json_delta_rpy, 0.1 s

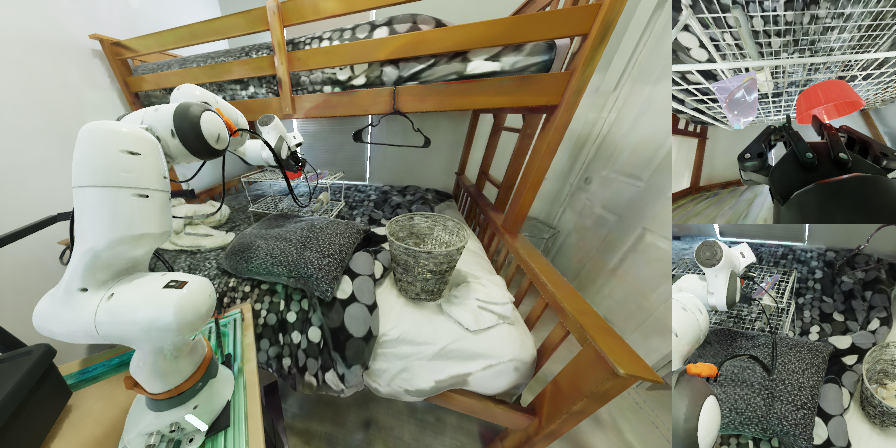R 473 707 384, 41 59 -69, -71 68 16, 43. Camera 235 -351 620, 33 81 -48, 91 -40 -5

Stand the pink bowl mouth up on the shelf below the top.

{"arm": {"position": {"x": 1.0, "y": 0.7, "z": -2.2}, "rotation": {"roll": -0.1, "pitch": -0.1, "yaw": -0.1}}}
